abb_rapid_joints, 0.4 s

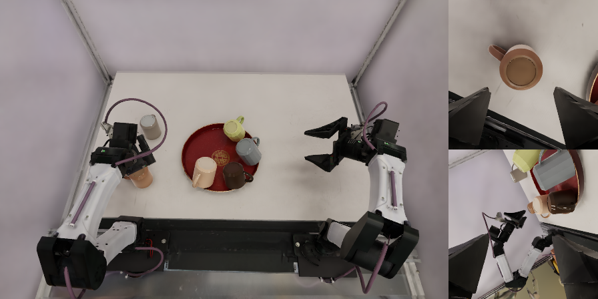R joints -22 66 53 -49 -59 46, 252 -237 232, 55 71 -45, -47 -18 -87, 86. L joints -4 57 46 -48 -18 -30, 218 325 128, 46 26 -85, 52 -86 2, 86. Camera -181 16 939, 50 1 -86, 2 -100 0
T_ROB_R: MoveAbsJ [-22.2,65.6,52.9,-49.4,-58.9,46.5], vmax, fine, tool0;
T_ROB_R: g_MoveTo 86.5;
T_ROB_L: MoveAbsJ [-4.5,56.7,45.8,-48.3,-17.7,-29.6], vmax, fine, tool0;
T_ROB_L: g_MoveTo 85.5;

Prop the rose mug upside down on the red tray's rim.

T_ROB_R: g_MoveTo 86.6;
T_ROB_L: MoveAbsJ [-3.8,58.1,43.8,-47.5,-17.0,-29.1], vmax, fine, tool0;
T_ROB_L: g_MoveTo 86.6;
